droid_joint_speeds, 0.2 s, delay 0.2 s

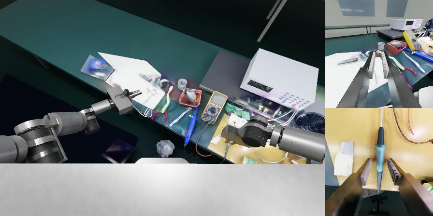R joints 123 -66 10 75 41 -64 -99, 315 -374 21, 0 0 -100, -41 -91 0, 27. L joints -115 -98 151 -6 0 -52 -19, 557 130 158, 56 -80 -22, -82 -57 1, 12. Torso joints 33. Base. Camera 83 2 869, 47 0 -88, 0 -100 0

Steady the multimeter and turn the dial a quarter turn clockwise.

[0.11, 0.07, 0.10, 0.50, 0.02, -0.45, 0.15, 0.65, 0.00, 0.00, 0.00, 0.00, 0.00, 0.00, 0.00, 0.85, 0.000, 0.000, 0.000, 0.00]
